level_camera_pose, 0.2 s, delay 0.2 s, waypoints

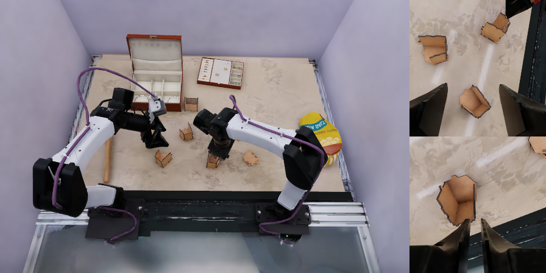R 70 874 378, 13 97 19, 89 -3 -46, 14. L -129 809 429, 85 52 10, 26 -23 -94, 69. Camera 960, 2 88 47, 100 -2 0
R518718344513597519589497454014 L468702357585552510526477406069

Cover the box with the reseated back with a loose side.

R517716345512597520589499454015 L468702357585552510525477406069
